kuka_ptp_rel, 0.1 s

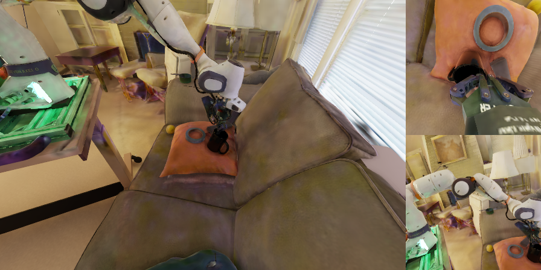R joints -13 82 -9 -57 13 132 -13, 652 -226 168, -13 3 -99, 20 98 0, 7. Camera 355 -744 685, 28 68 -68, 93 -37 1

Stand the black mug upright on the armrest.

PTP_REL {A1 -0.07, A2 0.06, A3 0.03, A4 0.15, A5 0.02, A6 -0.17, A7 -0.03}
GRIP(0.4)
